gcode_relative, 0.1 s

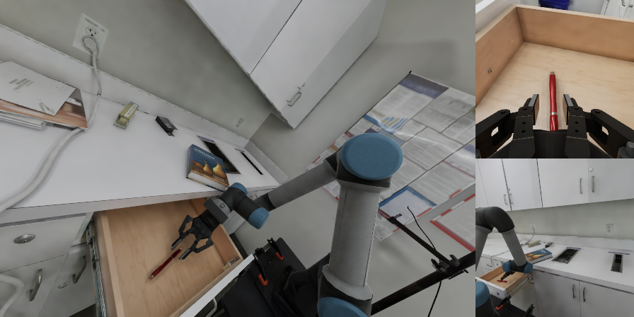R 374 360 -104, -23 74 -63, 96 27 -2, 31. Camera 238 690 356, 46 -84 -29, -59 -54 60

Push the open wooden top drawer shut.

G91 G1 X-14.0 Y-6.8 Z11.1 A-2.8 B2.9 C-3.9 S29.6
